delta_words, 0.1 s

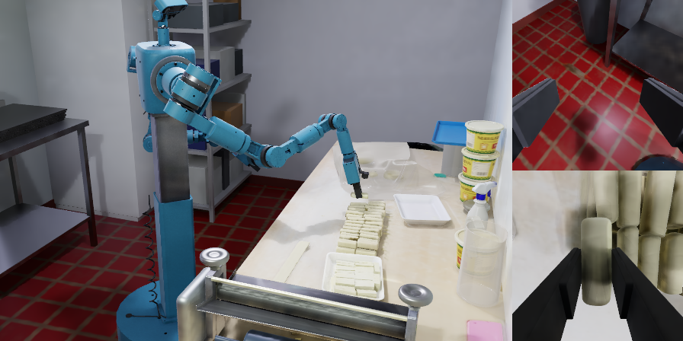R 398 803 1939, 29 96 -6, -19 0 -98, 23. L -8 947 2658, 67 69 26, 34 1 -94, 72. Base. Head -46 49. Camera 876, 0 34 94, 100 0 0

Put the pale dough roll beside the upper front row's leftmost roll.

R right 1 down 2 away 2 tipaway 0 close 2 L right 0 tipaway 0 B500500500 E501500
